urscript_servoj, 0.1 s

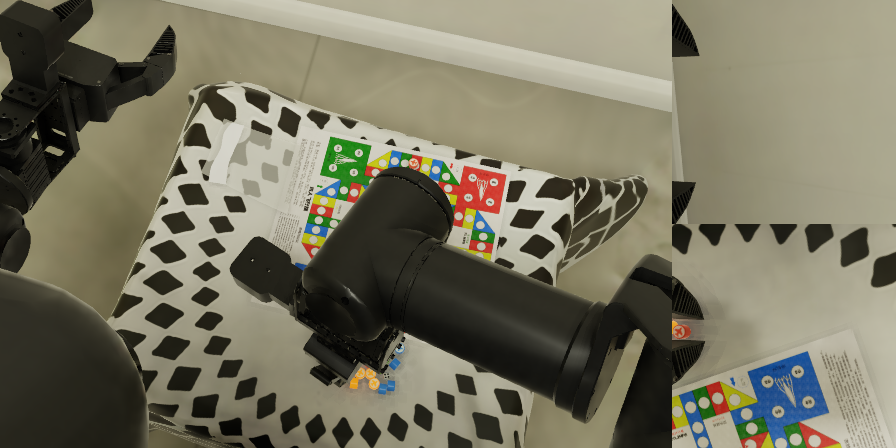R joints -52 -25 92 -93 -61 73 -10, 295 -93 20, 0 0 -100, 94 -34 0, 17. L joints -1 10 -5 -89 8 10 -3, 578 218 184, 95 -14 -27, -15 -99 0, 94. Camera 95 -131 967, 35 9 -93, 25 -97 0
servoj([-0.9162, -0.4418, 1.6015, -1.6220, -1.0706, 1.2809, -0.1805]) # right
rq_move(209) # right
servoj([-0.0180, 0.1736, -0.0918, -1.5521, 0.1416, 0.1775, -0.0540]) # left
rq_move(0) # left

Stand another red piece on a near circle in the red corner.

servoj([-0.9147, -0.4387, 1.6076, -1.6123, -1.0632, 1.2714, -0.1737]) # right
